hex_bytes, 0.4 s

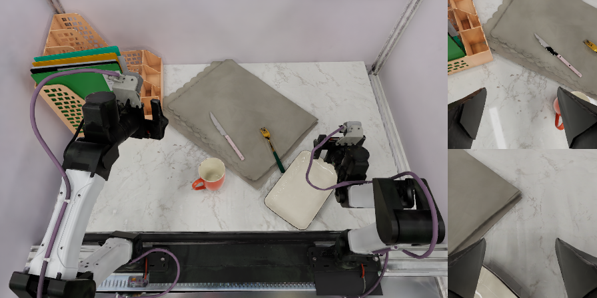R 326 875 517, -1 25 97, 100 5 0, 86. L -212 658 469, 28 45 84, 96 -9 -27, 86. Camera 950, -2 87 49, 100 2 0

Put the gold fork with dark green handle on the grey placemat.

8E87E16E39696B16E900075EA5B93C8C27B2799000
